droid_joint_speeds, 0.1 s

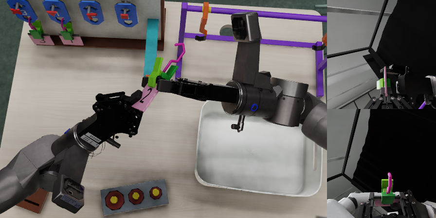R joints 47 42 -83 -86 112 18 65, 336 32 387, -10 89 45, 37 46 -81, 49. L joints -10 44 59 -93 42 -51 58, 318 60 370, 34 -67 66, -36 -74 -56, 3. Camera 124 9 975, 28 2 -96, 7 -100 0

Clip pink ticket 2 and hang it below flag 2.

[0.00, 0.00, 0.00, 0.00, 0.00, 0.00, 0.00, 0.44, 0.00, 0.01, 0.00, -0.02, 0.00, 0.00, -0.01, 0.69]
